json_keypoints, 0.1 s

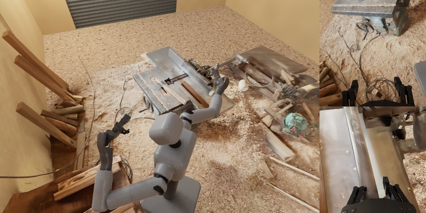R -44 -921 116, 39 -58 -71, -73 -67 14, 30. L 385 -34 297, 14 -73 -66, -93 12 -34, 71. Camera -120 484 1327, 26 -59 -77, -91 -41 0
{"right": {"points": [-91.6, -851.4, 201.6, -25.7, -904.2, 112.7, -62.6, -937.8, 119.6]}, "left": {"points": [368.1, 53.7, 377.0, 342.9, -28.8, 281.9, 428.1, -40.0, 312.9]}}

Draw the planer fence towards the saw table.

{"right": {"points": [-89.0, -844.1, 199.9, -33.3, -906.0, 112.9, -47.9, -919.4, 115.4]}, "left": {"points": [368.0, 53.6, 377.1, 342.2, -28.8, 281.7, 428.4, -40.2, 313.1]}}
